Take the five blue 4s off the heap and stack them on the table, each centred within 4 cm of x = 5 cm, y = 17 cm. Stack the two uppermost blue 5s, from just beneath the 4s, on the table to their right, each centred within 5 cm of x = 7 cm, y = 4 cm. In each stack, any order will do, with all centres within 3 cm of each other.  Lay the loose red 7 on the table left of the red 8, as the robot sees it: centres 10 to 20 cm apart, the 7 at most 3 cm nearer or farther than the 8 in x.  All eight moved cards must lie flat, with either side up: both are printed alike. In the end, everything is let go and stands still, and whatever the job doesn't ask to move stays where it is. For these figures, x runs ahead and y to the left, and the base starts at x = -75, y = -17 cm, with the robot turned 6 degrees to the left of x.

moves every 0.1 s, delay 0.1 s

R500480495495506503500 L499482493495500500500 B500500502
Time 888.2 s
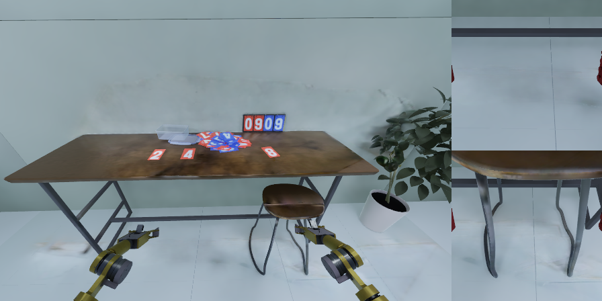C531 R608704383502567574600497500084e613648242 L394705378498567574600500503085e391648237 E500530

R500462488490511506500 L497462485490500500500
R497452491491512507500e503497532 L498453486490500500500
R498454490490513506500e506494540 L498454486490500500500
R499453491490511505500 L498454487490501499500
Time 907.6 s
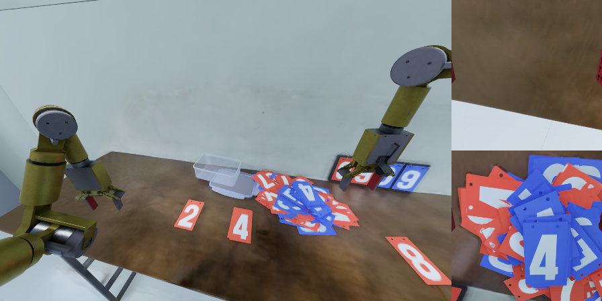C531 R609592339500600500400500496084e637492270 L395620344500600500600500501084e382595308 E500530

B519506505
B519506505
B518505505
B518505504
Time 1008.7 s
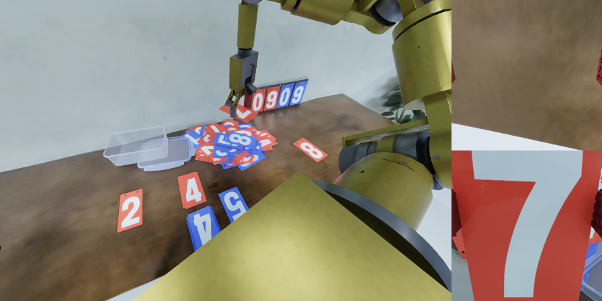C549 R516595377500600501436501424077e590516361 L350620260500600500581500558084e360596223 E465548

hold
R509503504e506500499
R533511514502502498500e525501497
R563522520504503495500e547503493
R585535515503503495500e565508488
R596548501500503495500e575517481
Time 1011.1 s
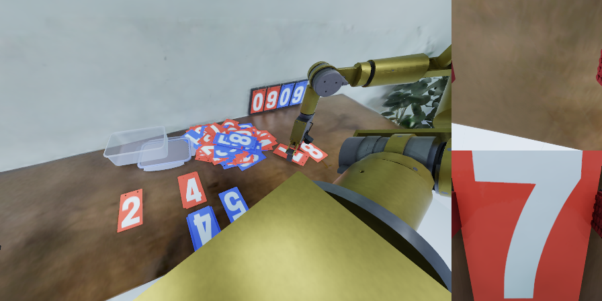C549 R578641361507599491435497424077e642534346 L350620260500600500581500558084e360596224 E465548

R500501500500500500506e498493499
R501500500500500500505
hold
hold
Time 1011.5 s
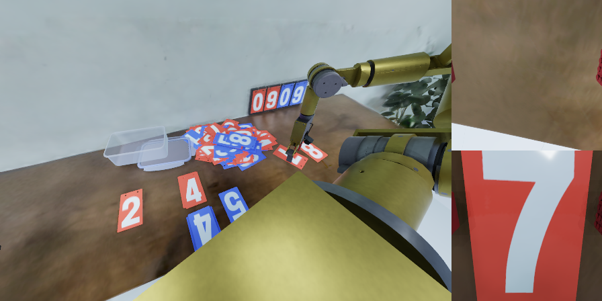C549 R579642361507599491435498424081e641533346 L350620260500600500581500558084e360596224 E465548

hold
hold
R500492500
R499485500
R501468499
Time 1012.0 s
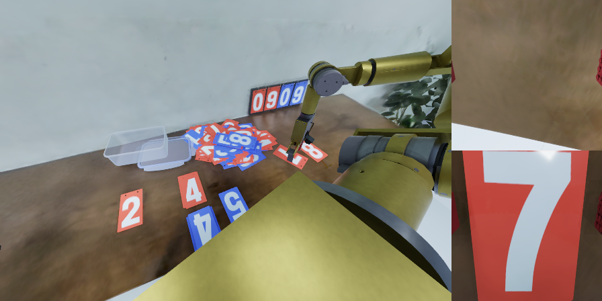C549 R579640360507599490435497424081e642533345 L350620260500600500581500558084e360596224 E465548

R503453497
R505448495
R510448492
R512453490e512496481
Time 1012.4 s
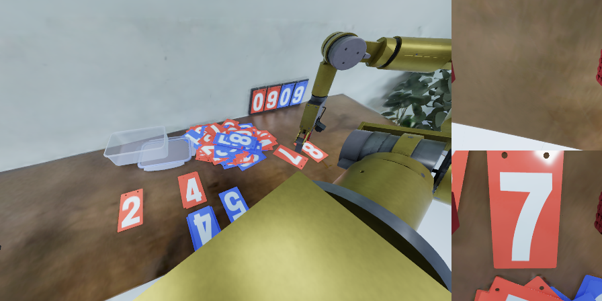C549 R582621358508599490435498424081e645532340 L350620260500600500581500558084e360596224 E465548

R514459488e511497481
R508477494
R500495500
hold
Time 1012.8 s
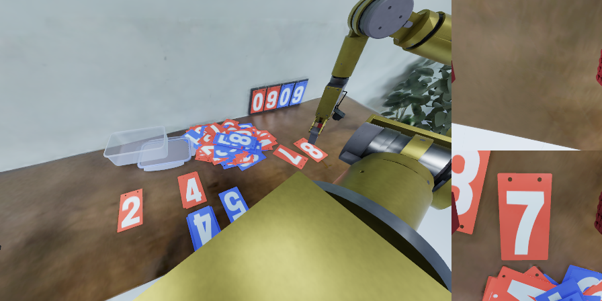C549 R586607354507599491435497424081e649531335 L350620260500600500581500558084e360596224 E465548

hold
hold
hold
hold
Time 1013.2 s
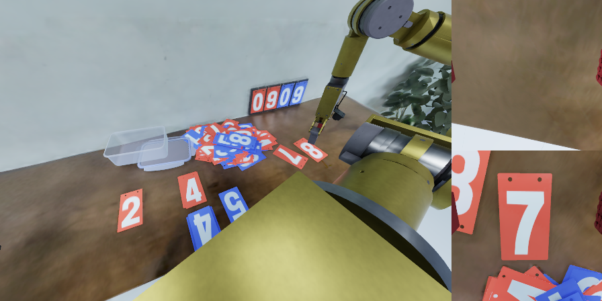C549 R586607354507599491435497424081e649531335 L350620260500600500581500558084e360596224 E465548

hold
hold
hold
hold
